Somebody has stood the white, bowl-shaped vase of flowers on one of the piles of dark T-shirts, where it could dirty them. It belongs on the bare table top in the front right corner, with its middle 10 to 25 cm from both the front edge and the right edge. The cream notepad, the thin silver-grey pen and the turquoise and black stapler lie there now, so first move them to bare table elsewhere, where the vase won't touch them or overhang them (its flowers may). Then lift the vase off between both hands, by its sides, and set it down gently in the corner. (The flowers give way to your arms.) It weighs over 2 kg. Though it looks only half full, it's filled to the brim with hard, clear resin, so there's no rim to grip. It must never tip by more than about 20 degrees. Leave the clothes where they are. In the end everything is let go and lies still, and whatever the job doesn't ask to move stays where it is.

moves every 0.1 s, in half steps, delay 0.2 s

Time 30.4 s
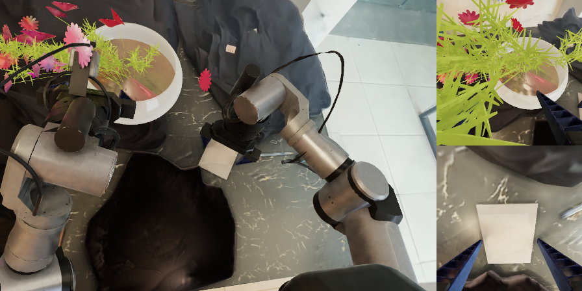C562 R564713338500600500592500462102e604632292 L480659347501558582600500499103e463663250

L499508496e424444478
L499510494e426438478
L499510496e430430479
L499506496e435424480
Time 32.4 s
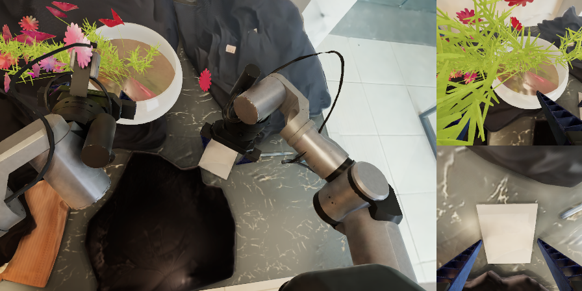C562 R564713338500600500592500462102e604632292 L480660346501558581600500499103e437627242

hold
R500478502 L494500500498496492500
R499458502 L488502501496492483500
R490438509504504507500 L481500505496488476500
R481430515506508517500 L479502505495486472500
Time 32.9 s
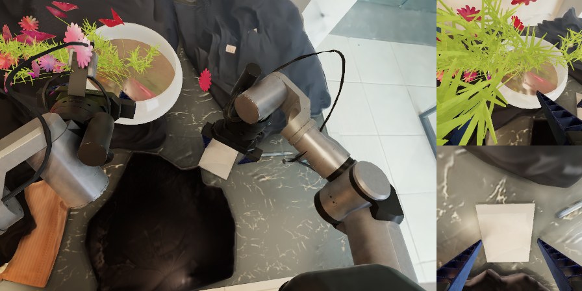C562 R565709338501600500592499462102e605631292 L479660346503560580600493501103e436626241

R487450514503506514500 L484502502497492482500
R481462515504508515500 L482502503497490480500
R478460520505514521500 L480504503493486471500
R480460526506514523500 L472502505492484469500
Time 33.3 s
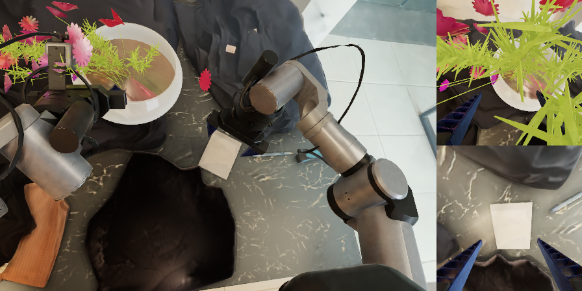C562 R562699341492600504589509456102e610627293 L476661347508561579597476509103e435626239

R477468524506514523500 L475502506494486469500
R475472525506516525500 L475502506494486469500
R477472524508514525500 L472502505494484470500
R479474524508514525500 L472502505494484470500
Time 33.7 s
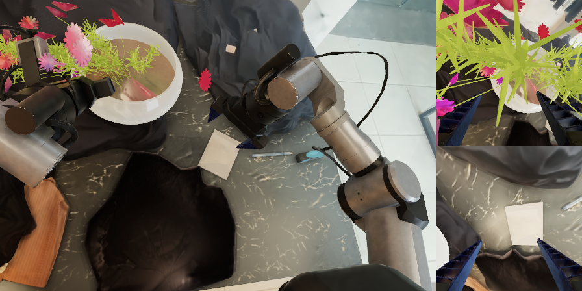C562 R559693347476597511581525447102e616627292 L472661348515563576587454521103e434627237

R479474522506514525500 L474504505492484469500
R479474524506514523500 L474504505493484467500
R477472524506514523500 L479504505493486467500
R477472524506514525500 L476506504492486469500
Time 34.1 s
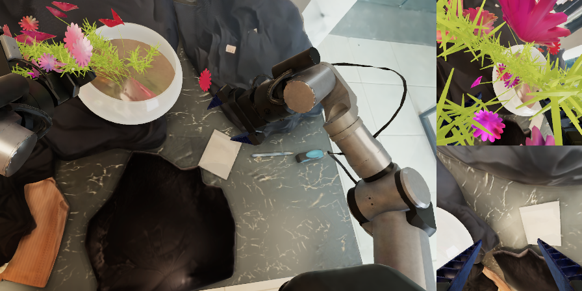C562 R555688352463591519569541441102e623629290 L467662349521562575570437532103e434629236

R480472526508514525500 L477504506494484469500
R482472525508516523500 L476504504494484469500
R482472525506516523500 L476504504494486469500
R482472525508514523500 L477504506494486469500
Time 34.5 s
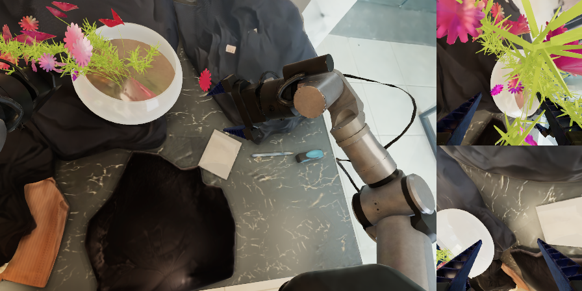C562 R551683357451582529554555436102e627632288 L463662350528560575550424543103e434631235

R482472525508514523500 L476506504492484469500
R482472525508514523500 L476506504492484467500
R484472527508514525500 L476506504493486467500
R484472527506514525500e505530488 L476508504492486469500
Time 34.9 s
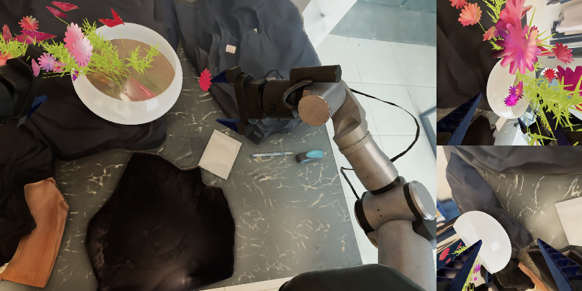C562 R547679363442572539537566434102e631636286 L458662351534557575525418551103e435634235

R484474527506516523500 L476506504492486469500
R487480514503508514500 L488502501497492480500
R490482511505506511500 L488502501496492485500
R488478518506510515500 L488502503495490481500
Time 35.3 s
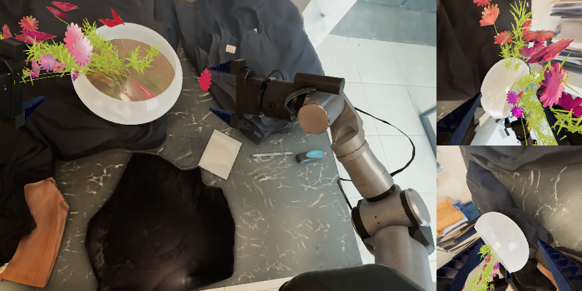C562 R545675367437562547522572434102e632641284 L454663352538553576504417556103e436637236

R488482516504510515500 L488502503497492480500
R492486510502504510500 L494502501499496488500
R494486508502504508500 L494506500498496490500
R495484512502506510500 L494502500497496488500
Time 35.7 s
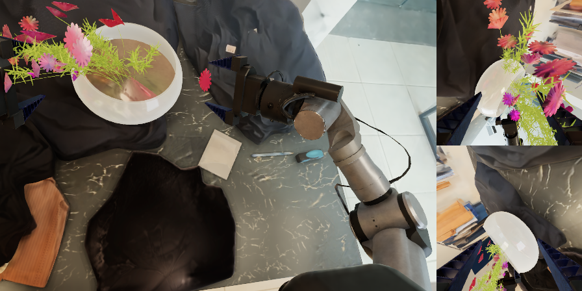C562 R543673370435555552512576436102e632643283 L452663352540550577491419557103e436638236

R492486510504506509500 L492504500497494488500
R493486512502506510500 L494502501497494488500
R492484510502504510500 L494502501497496488500
R496486509502504508500 L494502501498496490500
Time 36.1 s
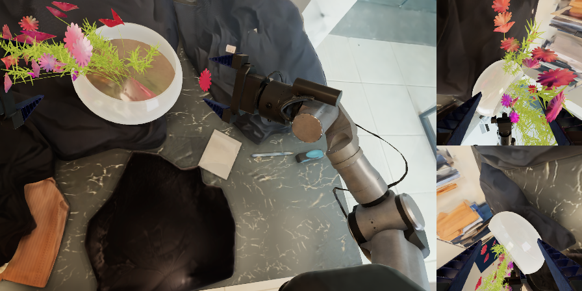C562 R542671372434550556505577437102e632644283 L450664352541548578482421558103e437639236

R499492504
R499492502
R499490502
R499492502
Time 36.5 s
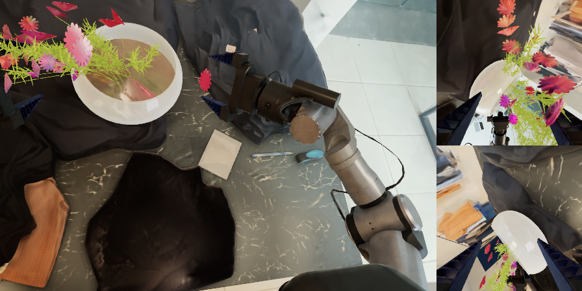C562 R541671373433548557502577437102e632645282 L449664353541547578478422559103e437639237

R499492502
R500494502
R500496502
hold
hold
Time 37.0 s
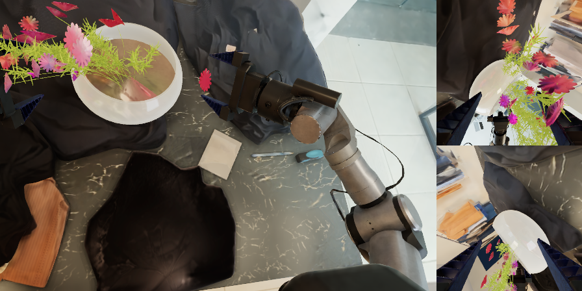C562 R541670373433548557501578437102e631645283 L449664353541547578478422559103e438640237

hold
R488512509502498500500 L510518514500502502500
R476526519505498497500 L518534528503504503500
R467536525505498495500 L526544539503504505500
R466546527504496493500 L526546543501502506500
R471540524503496495500 L524538535501504506500
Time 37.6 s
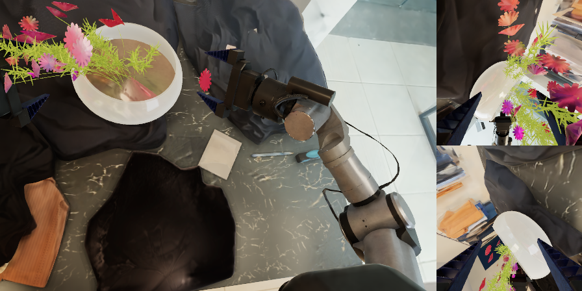C562 R537673377433546558504580440102e626646284 L452670358542547578481421558103e441642242

R474538521501498496500 L522538536501504506500
R473536522503498495500 L524544543503502505500
R473530517 L524540537503502503500
R475526515 L523532531
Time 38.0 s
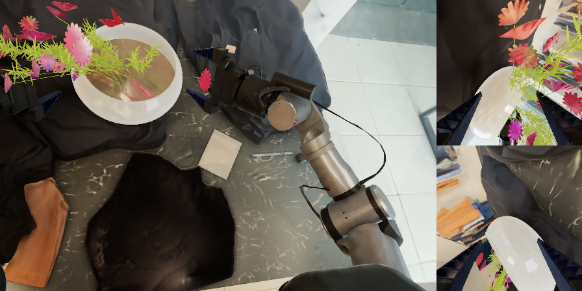C562 R530680381433547558508582443102e615646286 L458679366542547578486419556103e448644250

R475520515 L520526530500502502500
R484512510 L517518518
R489506505 L514512513
R488504503500500500500 L518510514
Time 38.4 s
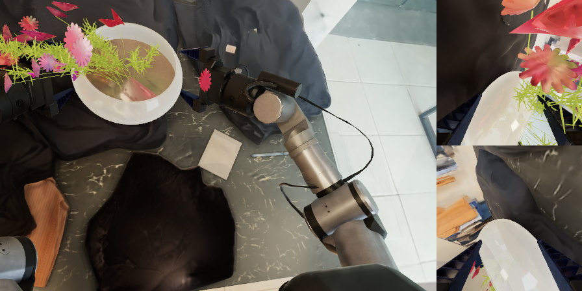C562 R525685384433547557509582443102e606646287 L462685371542547578487418556103e454644258

R485502500 L520508513
R494500501 L510504508
R492500500 L511500501
R491498496500498502500 L512498499
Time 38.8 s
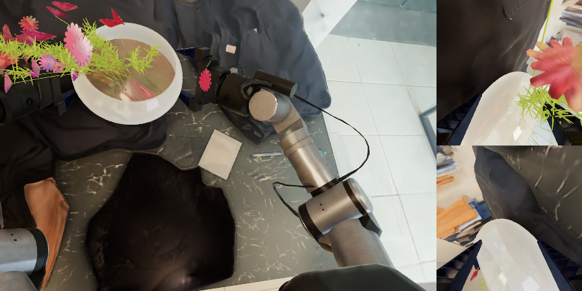C562 R523685384433547557509582443102e603645287 L465686374542547578487418556103e457644260

R490498494 L512498499500504502500
R493500496 L510498499
R488500495 L514496498
R488502493500498500500 L516496498500504500500
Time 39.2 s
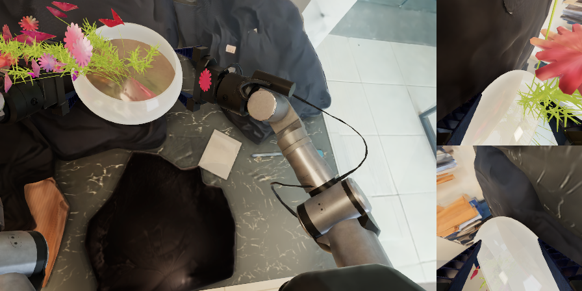C562 R521684384432546557508582443102e603645287 L467686374543547577487418556103e457645259

R492504494 L506498499
R495504495 L504500499
R497502497 L504500499
R497502497 L506500499
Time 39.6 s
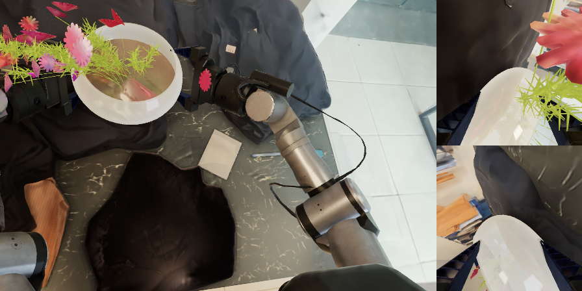C562 R520684383432546557508582443102e602645287 L468686374544547577488418556103e457645259

R497502497 L506500499
R497502497 L504498499
R497502497 L504498499
R497500497 L504500499
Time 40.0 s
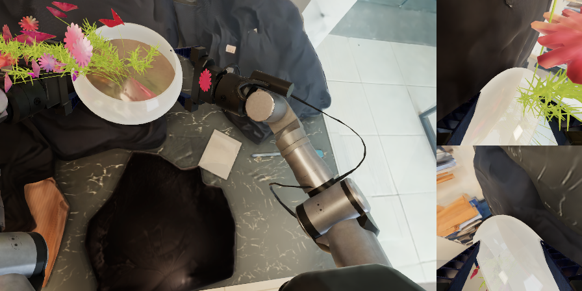C562 R520684383432546557508582443102e602645287 L468686374544547577488418556103e457645259

R497500497 L504500499
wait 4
R493500498500498500494 L508500500502500500494
R488500495500498500494 L515500500501502498494
R483500492499498502487 L518500499500504498487
